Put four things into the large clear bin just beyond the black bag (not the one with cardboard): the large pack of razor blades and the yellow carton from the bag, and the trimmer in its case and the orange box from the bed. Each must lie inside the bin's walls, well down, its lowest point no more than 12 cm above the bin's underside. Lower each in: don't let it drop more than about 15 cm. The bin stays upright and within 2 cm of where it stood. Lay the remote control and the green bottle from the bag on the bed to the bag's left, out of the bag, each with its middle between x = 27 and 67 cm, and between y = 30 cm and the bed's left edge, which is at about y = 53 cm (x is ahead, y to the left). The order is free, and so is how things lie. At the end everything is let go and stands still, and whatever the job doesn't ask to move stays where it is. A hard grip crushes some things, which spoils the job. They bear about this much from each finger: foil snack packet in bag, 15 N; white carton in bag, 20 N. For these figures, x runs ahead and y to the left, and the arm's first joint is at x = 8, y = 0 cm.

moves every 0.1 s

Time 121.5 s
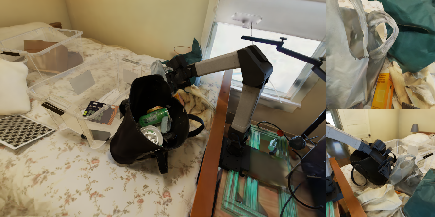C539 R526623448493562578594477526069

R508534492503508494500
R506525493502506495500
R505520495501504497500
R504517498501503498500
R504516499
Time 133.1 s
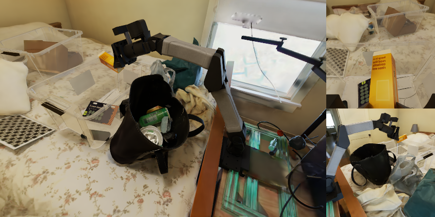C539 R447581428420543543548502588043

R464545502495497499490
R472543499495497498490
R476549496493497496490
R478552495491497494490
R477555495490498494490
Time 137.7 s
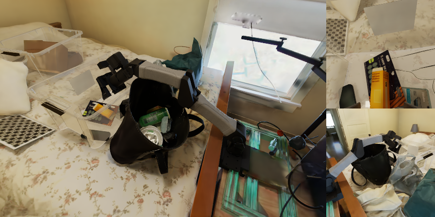C539 R434620421430566529548512587075

hold
R501502500
R501504500
R501505500
R501505500
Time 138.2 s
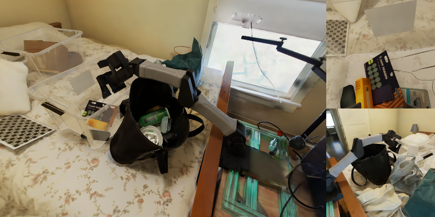C539 R434619421430565529548512587073

R500495500501500502500
R499485500502500504500
R497466502504499508500
R495452504506499511500
R498440503508498513500
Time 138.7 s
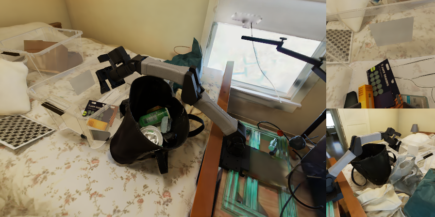C539 R432609421424557532547513587073

R503435501510497513500
R515439492510496508500
R525445485509496504500
R531460482506497499500
R531472480505498497500
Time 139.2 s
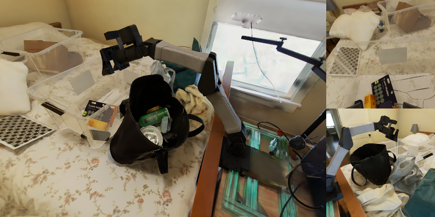C539 R441583418417544534543511590073

R530484478504498494500
R520499484502499493500
R520502485502500493500
R524502485501502492500
R531498481501502491500
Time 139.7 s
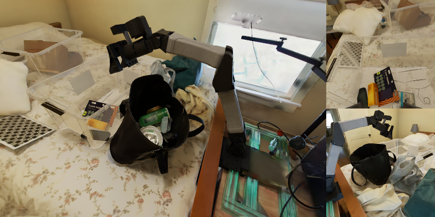C539 R452577409419549533542508591073

R521493487502502495500
R522491486501503496500
R527497484500504494500
R533503480498505492500
R521504485499504494500
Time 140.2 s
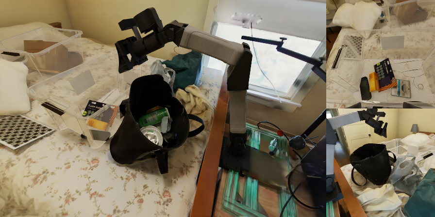C539 R464571401423554534543506590073

R522505485498506494500
R526510483497507492500
R533515479496508489500
R522510486497507493500
R521512487497508493500
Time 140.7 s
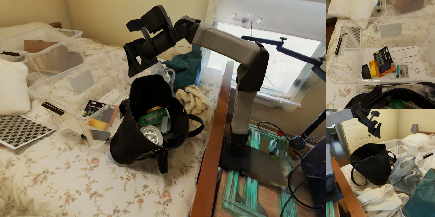C539 R474571394429561535548506588073

R525519486496510491500
R530526480494511489500
R519520486496509492500
R518521487496510492500
R521526486496511490500
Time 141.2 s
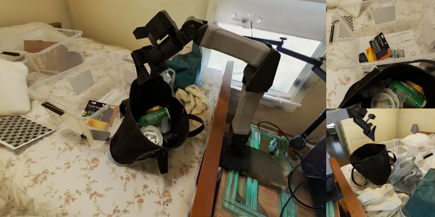C539 R486576386440571537557506582073

R526532481494512488500
R524534480494513488500
R523534481494514488500
R520533483495514489500
R518535485495514489500
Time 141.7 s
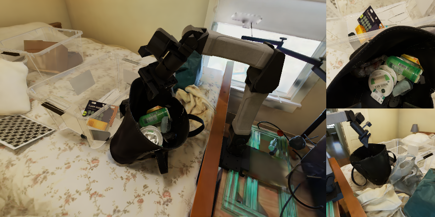C539 R497588377457583536568503573073

R518538485495514488500
R517536486496513488500
R514539487496512487500
R513543488497512485500
R512545489497511484500
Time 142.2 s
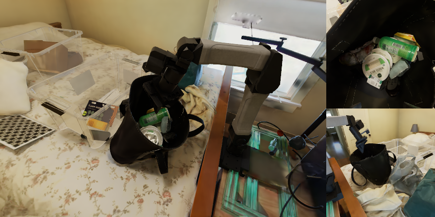C539 R504599371474590535578498562073

R512550489497511483500
R514554489497510482500
R516554489497510481500
R516554493498508482500
R514551497498506485500
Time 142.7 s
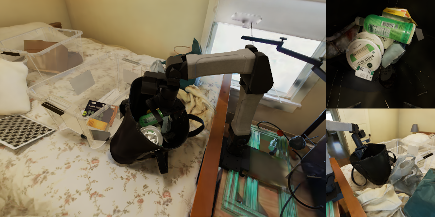C539 R511614368495594534584486553073

R512547499498504487500
R509540500498503489500
R507535503499501490500
R505531505500500490500
R504528507501500491500
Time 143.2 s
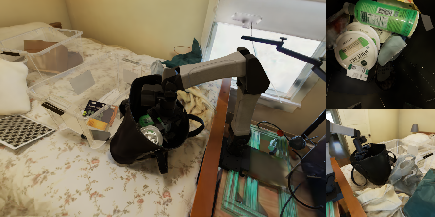C539 R513624368502595532584481551073

R504527507501499491500
R505525508501499491500
R505524508502498491500
R505524509502498491500
R506524509502497491500
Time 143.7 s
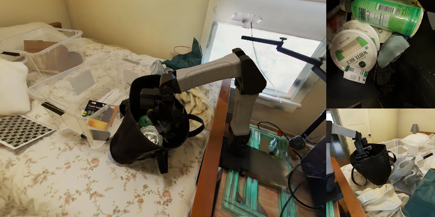C539 R513627368504595532583479552073

R506522509502498492500
R506519508502498492500
R505516507502499493500
R504516507502499493500
R504516507502499493500
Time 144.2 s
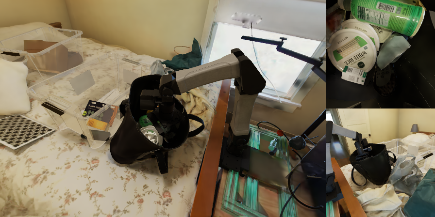C539 R514629369505594533582478552073

R504516507502499493500
R504513506502499494500
R502507503501499496500
R500502502
hold
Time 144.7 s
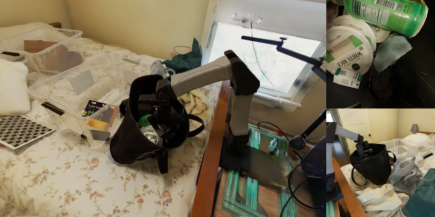C539 R515633371510593534580472553073

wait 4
R499499499
R499499499
R498498499
R499499499
R499504501501499499500
R499509504501498497500
R500516507502496495500
R499520509502495494500
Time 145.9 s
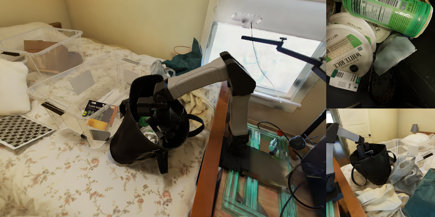C539 R515635371513593535578469554073

R501520510502496495500
R503518509501496495500
R504515508501497496500
R507511505501498497500
R508511505501498497500
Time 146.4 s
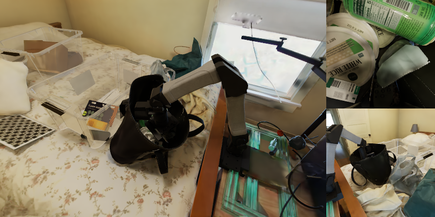C539 R514642374515592537575465556073

R509511504501499497500
R509512505501499497500
R510513504501499497500
R510513504500499497500
R510511504500499497500
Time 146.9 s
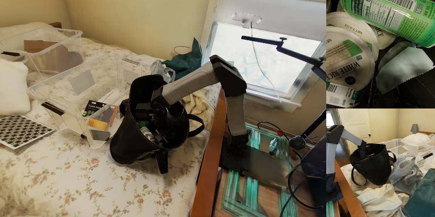C539 R514645376515592537575465557073

R509508503500500497500
R508506501500500497500
R508506500500500497500
R507505500
R507505500
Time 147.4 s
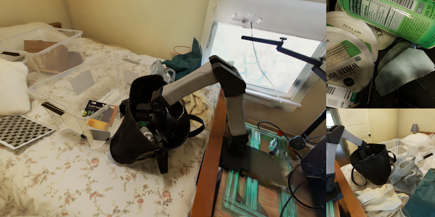C539 R514645376515592537574465557073

R507505500
R507504500
R506502500
R504501500
R503501501
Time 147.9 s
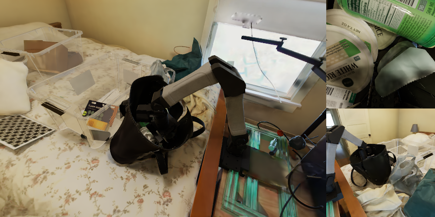C539 R515646376515592537574465557073

R503501501
R502501501
hold
R501500501500500499460
R501500501500499499460
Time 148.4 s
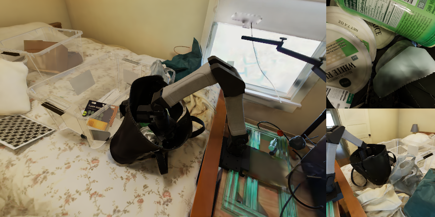C539 R516647376517591537574463557056

R499499500500500501460
R498498500500499501460
R499498500500500501460
R499498500500500501460
R499498500
R499498500
R499498500
R499499500
R499498500
R499499500
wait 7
R500491494500500502490
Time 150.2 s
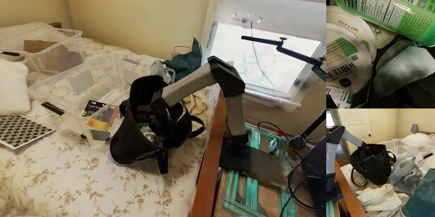C539 R516647376517591537574463557054

R500483489500500503490
R500476482499501505490
R500471478499502506490
R498469474498503508490
R495470473497504509490
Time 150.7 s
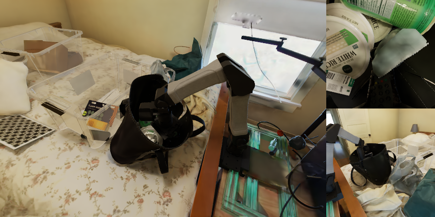C539 R518639372515592537575465557054

R492470473497504510490
R489468473497504511490
R482470471496503513490
R475471470495503514490
R469470469493502516490
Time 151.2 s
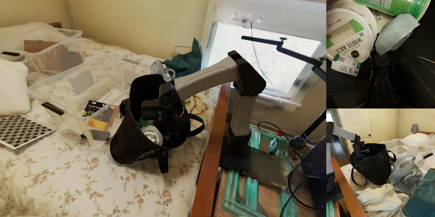C539 R519632364511594534577471557054

R468469469492501516490
R470458477493501516490
R472449484493501515490
R475435489496497517490
R476424492499494520490
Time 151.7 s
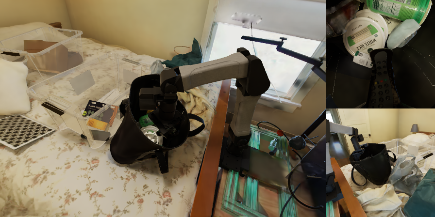C539 R514620359502596528579481558054

R480418490501489523490
R486418485503484524490
R492425482503480523490
R496431481502479522490
R498439481502478520490
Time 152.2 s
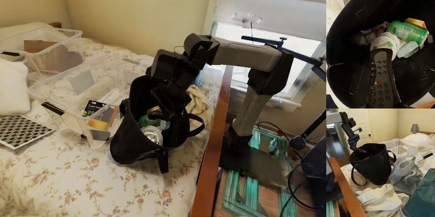C539 R511591354470592527567500574054

R498444480501477518490
R496450476501476517490
R494453474500475517490
R491460467500474516490
R487464463500473515490
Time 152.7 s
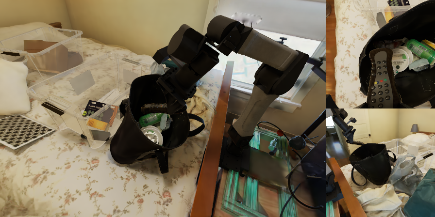C539 R510577347449584517542507591054

R483480460500474510490
R479494460500476506490
R477504462501479502490
R477516460502481500490
R478523459502483499490
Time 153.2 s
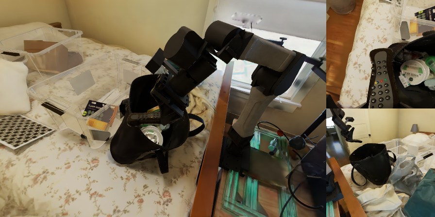C539 R502578335440580505516505599054

R481526459501484499490
R488522468501487498490
R488525469501489499490
R487527466502490500490
R486532462502489500490
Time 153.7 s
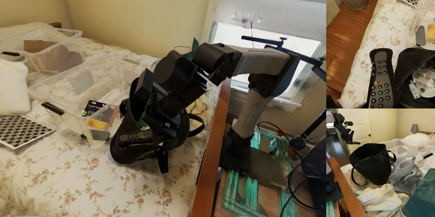C539 R497587324439579499501503600054

R489528470503492499490
R491530473503493500490
R491530472503494502490
R491535468504494503490
R495530474504495500490
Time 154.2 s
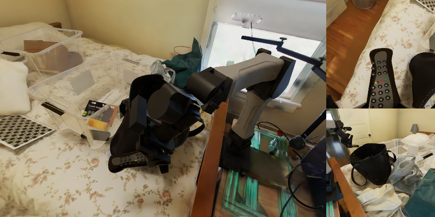C539 R494599315438578496492499600054

R496533475504496500490
R495533475503496503490
R495537471503496504490
R499533477504497501490
R500535479504497501490
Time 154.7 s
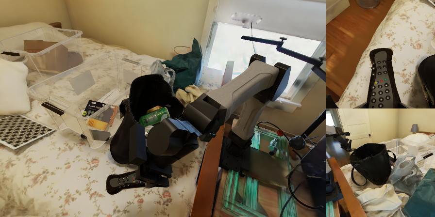C539 R493611307435576495487495599054

R498536478503498503490
R499540476503497504490
R502535480504498501490
R503538483504498501490
R500538483502498504490
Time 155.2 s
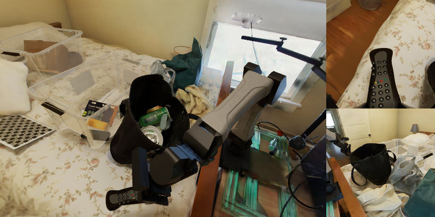C539 R492625301431572495485492598054

R501543483502498504490
R505538487504498501490
R505539491504498500490
R501539493502498502490
R500544494501498503490
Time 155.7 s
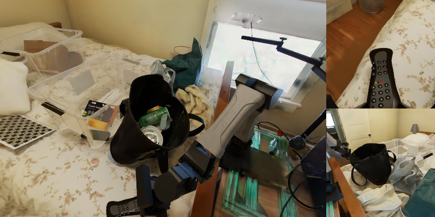C539 R492638299428569495483490598054

R504538496503498500490
R504538502503499498490
R499531503
R497529503
R498529505
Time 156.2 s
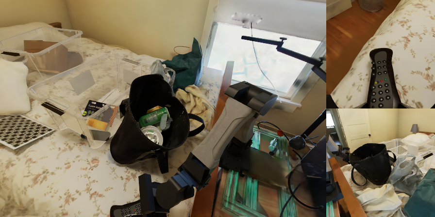C539 R493652301427568495482488598053

R499521504
R499518499
R498516494
R498517493
R500519494
